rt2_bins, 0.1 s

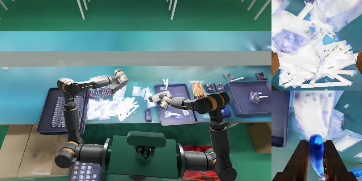R 484 -90 124, 43 22 -87, -44 90 1, 10. L 494 211 173, 9 11 -99, 71 -71 -1, 58. Camera -92 40 1170, 51 2 -86, 6 -100 1

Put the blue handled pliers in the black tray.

0 133 107 129 128 128 124 255 128 127 128 128 128 128 49
